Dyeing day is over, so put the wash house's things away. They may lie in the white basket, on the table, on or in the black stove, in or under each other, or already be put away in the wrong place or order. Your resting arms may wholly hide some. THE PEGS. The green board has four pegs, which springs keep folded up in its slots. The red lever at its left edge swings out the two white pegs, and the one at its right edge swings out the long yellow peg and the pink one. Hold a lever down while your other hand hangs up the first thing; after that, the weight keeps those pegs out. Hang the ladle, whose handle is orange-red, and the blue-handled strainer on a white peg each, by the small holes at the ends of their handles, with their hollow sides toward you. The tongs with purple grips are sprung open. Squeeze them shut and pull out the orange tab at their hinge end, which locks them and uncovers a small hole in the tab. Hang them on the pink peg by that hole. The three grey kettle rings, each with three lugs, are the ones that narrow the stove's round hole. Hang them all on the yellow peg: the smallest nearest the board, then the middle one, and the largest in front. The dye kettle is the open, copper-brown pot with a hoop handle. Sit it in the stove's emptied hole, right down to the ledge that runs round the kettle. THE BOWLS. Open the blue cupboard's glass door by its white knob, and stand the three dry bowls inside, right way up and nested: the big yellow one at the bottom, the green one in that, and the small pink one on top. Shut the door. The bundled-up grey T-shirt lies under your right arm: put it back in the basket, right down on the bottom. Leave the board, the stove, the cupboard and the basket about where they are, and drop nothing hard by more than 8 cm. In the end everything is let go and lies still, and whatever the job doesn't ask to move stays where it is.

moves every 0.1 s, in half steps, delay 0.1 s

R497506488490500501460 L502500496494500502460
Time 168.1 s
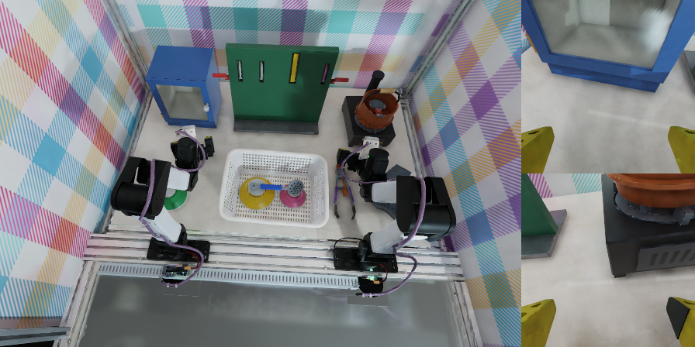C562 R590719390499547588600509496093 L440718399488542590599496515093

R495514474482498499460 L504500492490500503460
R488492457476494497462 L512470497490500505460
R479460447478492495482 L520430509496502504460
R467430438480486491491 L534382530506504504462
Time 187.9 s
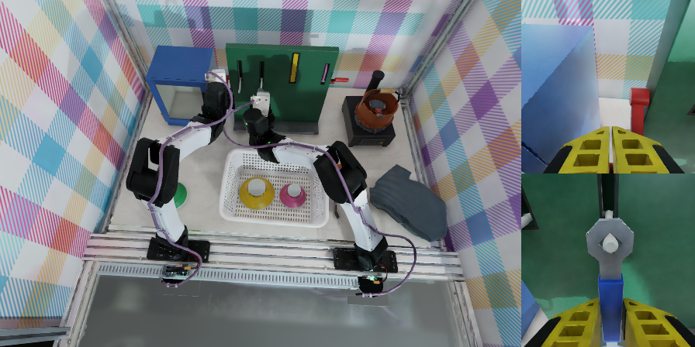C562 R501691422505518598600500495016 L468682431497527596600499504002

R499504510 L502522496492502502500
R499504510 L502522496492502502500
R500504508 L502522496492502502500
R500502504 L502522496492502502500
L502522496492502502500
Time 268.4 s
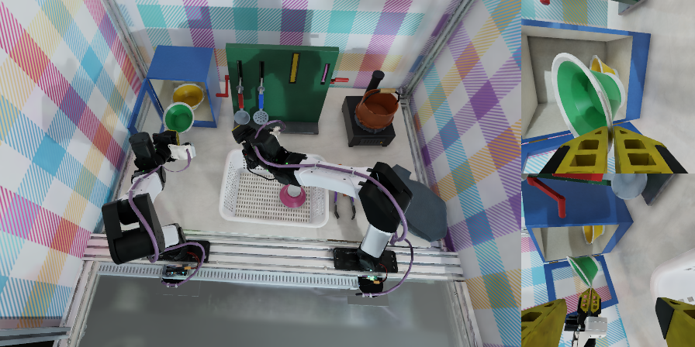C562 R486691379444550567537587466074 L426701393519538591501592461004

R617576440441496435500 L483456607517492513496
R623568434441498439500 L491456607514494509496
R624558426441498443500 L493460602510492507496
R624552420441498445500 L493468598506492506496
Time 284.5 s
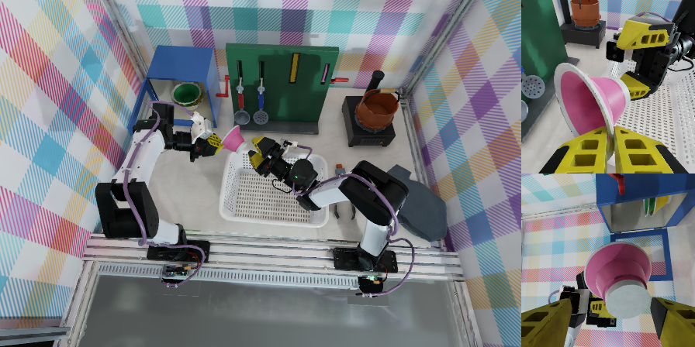C562 R495684371422487561484599501066 L468682367588542522522505403005

R558564545505528436500 L406544507581482554496
R565580557500532426500 L407548521577480560496
R571582556500532420500 L404544543575480566496
R575576556500532420500 L399536557576476570496
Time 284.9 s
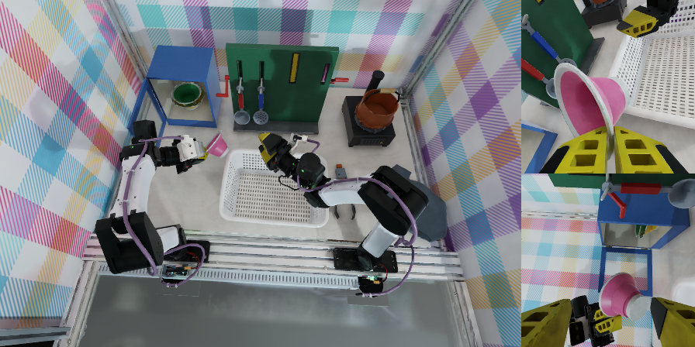C562 R502684376427498568506599509066 L457689365576550542525538411005

R579564552500528420500 L388522578576472572496
R585560548500526420500 L381508592576468576496
R592562541498524420500 L377484608576464576496
R598566537496522418500 L376464616576460576496
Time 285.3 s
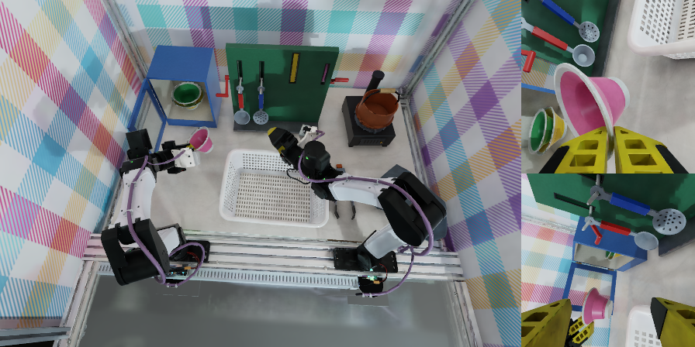C562 R513686383438516577538592512066 L444696374555554564516568429005

R604568531494518416500 L380448620574458568496
R609564524492516414500 L382440622571454560496
R617564516489512410500 L402440615560458547496
R625562510485510409500 L419438608554462539496
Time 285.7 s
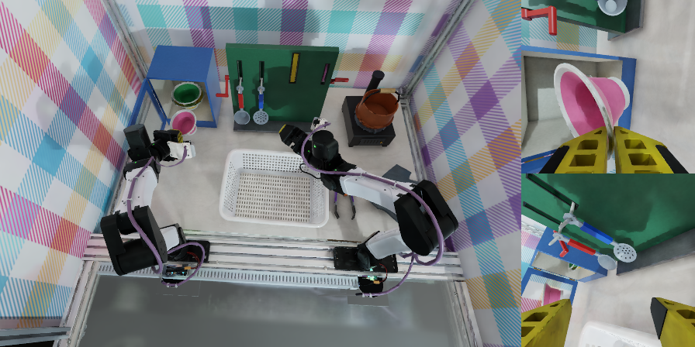C562 R529688389455535582571570510066 L429695391527545585501588453005

R636566499479506405500 L445444603541472526496
R646568491475502401500 L463446602533480518496
R655568478469496399500 L471438608529484513496
R661566468463492400500 L476436609527486511496
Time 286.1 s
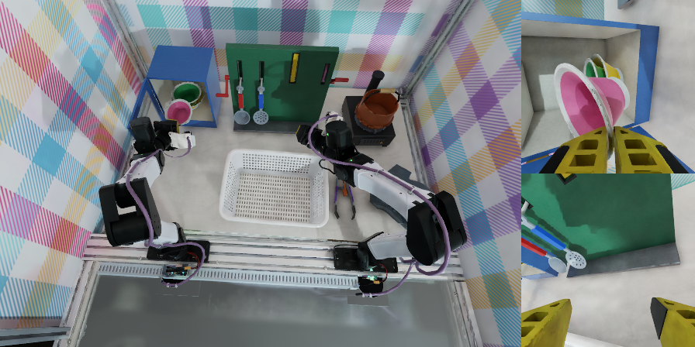C562 R548691391475552581593536506066 L426698404519543588496590457005

R660564456457488404500 L479442605522486509496
R655560446453484408500 L481454599518486507496
R649558434448478417500 L481462591512486505496
R646556424444476423500 L480468583506486506496
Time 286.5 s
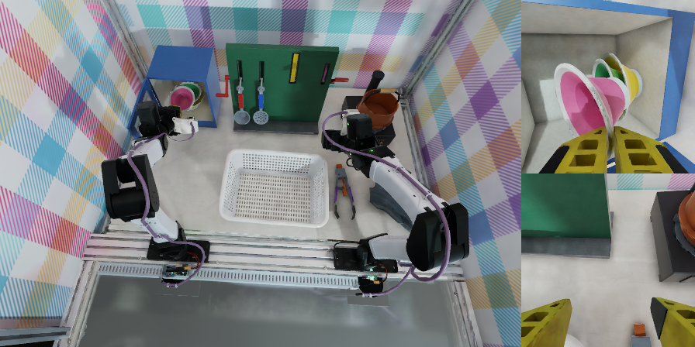C562 R571693388496569572600497509066 L427698418519542589494591458005

R642554413438470429500 L480470575502486506496
R635552403433464435500 L481478565498486504496
R629548391427458446500 L481480551500488504496
R622548382422454454500 L480478541504488504496
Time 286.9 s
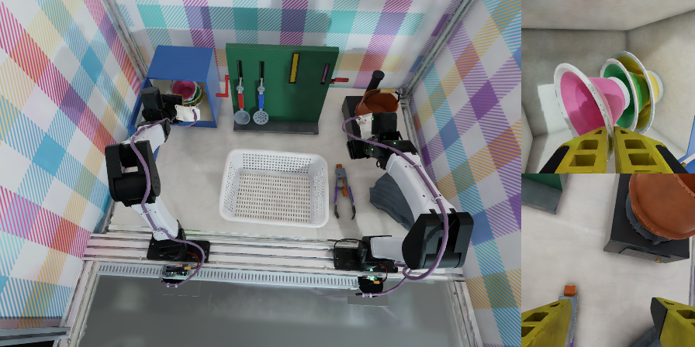C562 R591695381511580559594472520066 L427696427518545587493589456005

R614550370416450468500 L479474527508488504496
R603554363413446480500 L481472523510488505496
R593558357414442496500 L481470519512488505496
R581560352414438510500 L481468521512488505496
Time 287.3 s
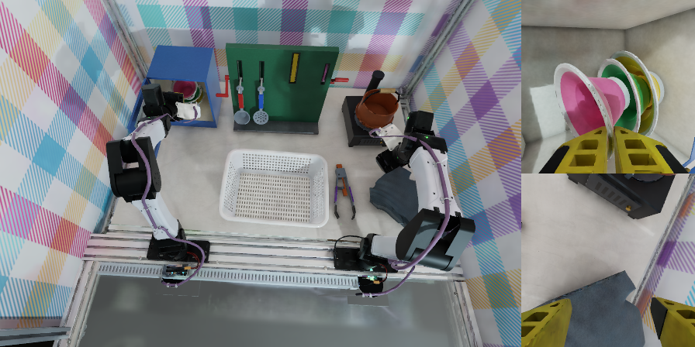C562 R616696366522592534580464547066 L427697429518547586493588453005

R567554356423442524500 L479468521512488505496
R555548365434446533500 L479468519512488503496
R533542394450464535500 L481470517512490503496
R512540419462480532500 L487476513510494501496
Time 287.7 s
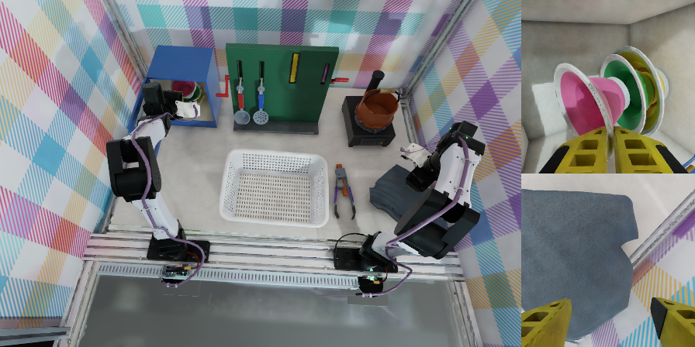C562 R633699352516598515571478566066 L426696430515547587493589454005

R485534447471486527500 L491480510510496499496
R470530461477492525500 L494484508508498500496
R466528466479496525500 L496490504
R466528466479498525500 L498496502
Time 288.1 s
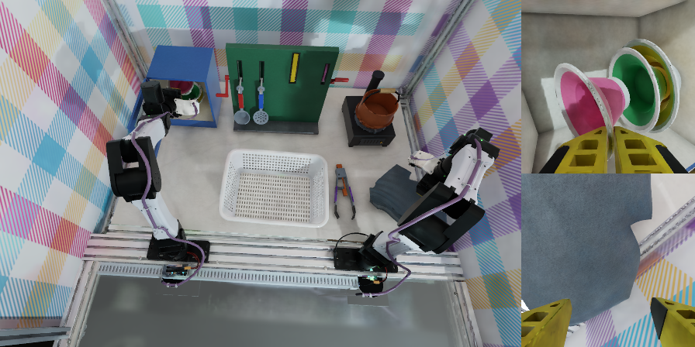C562 R636700348512599511567484573066 L425694432513543589493590457005

R468528466479500523500
R468528466479502523500
R470524469481502521500
R475516473485502517500
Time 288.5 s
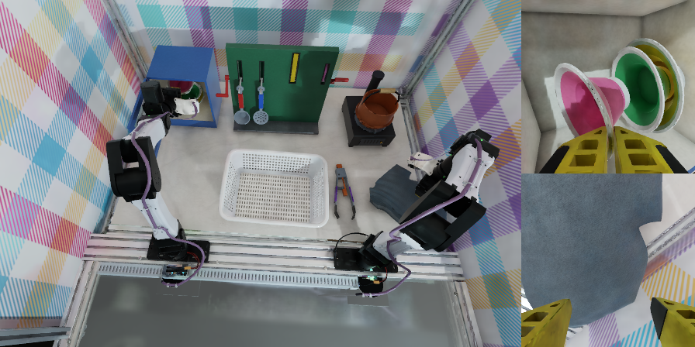C562 R635703347507600506567491574066 L425693432513542590493591458005

R481508479489502511500
R487502485492500506500
R492502490
R496502496
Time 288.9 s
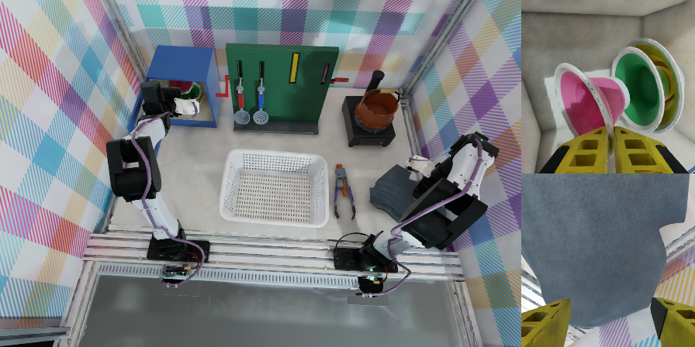C562 R633704344503600502567497574066 L425693432513542590493591458005

hold
hold
hold
R504508504502500498527 L500520496486500501496
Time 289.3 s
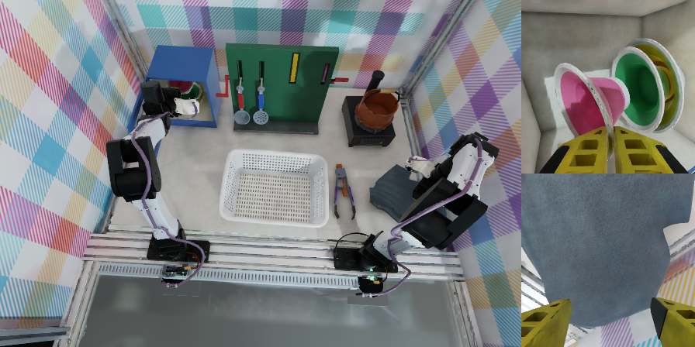C562 R632704344502600501568498574066 L425693432513542590493591458005

R508516508504500496526 L500538492474500501496
R508536510506500496514 L500552494460498502496
R508558510506500494500 L498564494450498505496
R506570508504500496500 L498564496450498507496
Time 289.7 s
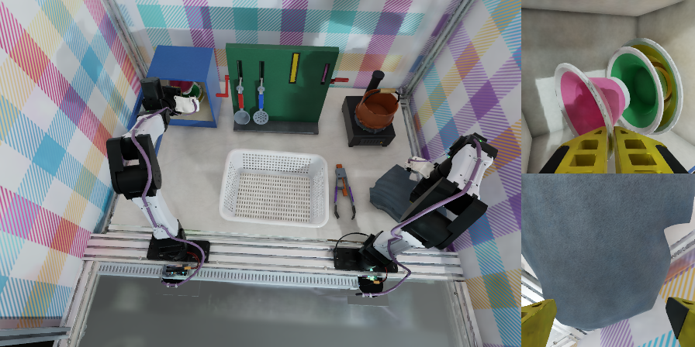C562 R632706344502600501568498574092 L424695434513549586494587451005

R508568510506500494500 L504564494450500509496
R513560511508500494500 L509560490456502508496
R511556511506500494500 L509554488462504508496
R508552510506500496500 L507546486470504508496
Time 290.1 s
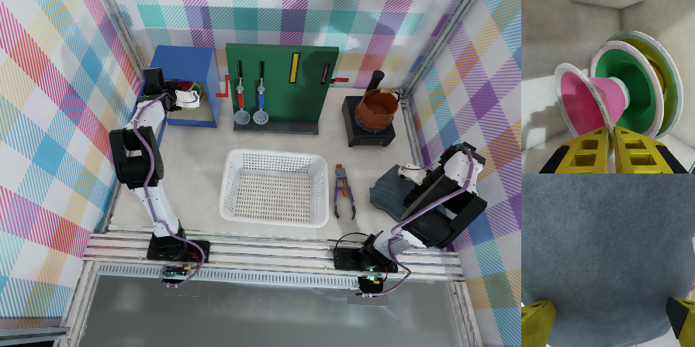C562 R631715343501600500567499574092 L424699438511564576493577437005

R506562508 L505536486476504505496
R504560504502500498500 L507528486482502505496
R502560502 L507520488488504505496
R504554502 L509520486488504505496
